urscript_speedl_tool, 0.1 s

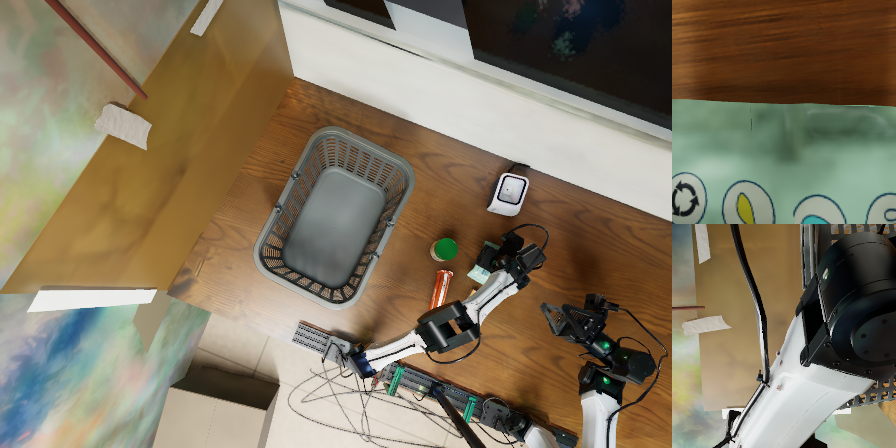R 531 1063 -60, -75 1 66, -1 100 -2, 96. L 487 1350 75, 12 96 25, 87 2 -49, 65. Camera 1390, 0 99 14, 100 0 0

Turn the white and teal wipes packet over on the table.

speedl(in_tool([0.002, 0.001, 0.008, 0.00, 0.00, 0.00]), a=5) # right
rq_move(0) # right
speedl(in_tool([0.026, 0.027, -0.150, -0.67, 0.09, -0.36]), a=5) # left
rq_move(110) # left
